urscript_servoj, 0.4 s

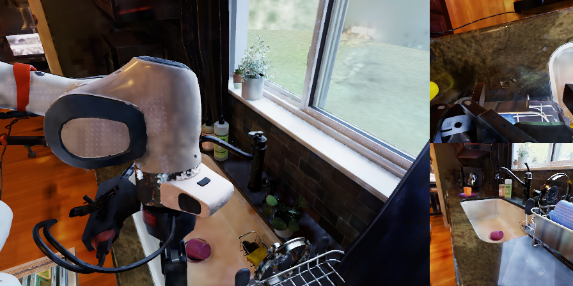R joints -14 -32 -7 -141 -18 107 -4, 328 -195 298, -12 -21 -97, 19 95 -23, 89. Camera 286 -447 726, 35 77 -54, 91 -41 0
servoj([-0.2395, -0.5633, -0.1291, -2.4527, -0.3126, 1.8604, -0.0632])
rq_move(0)

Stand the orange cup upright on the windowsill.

servoj([-0.1514, -0.6673, -0.0664, -2.5191, -0.2331, 1.8300, -0.0707])
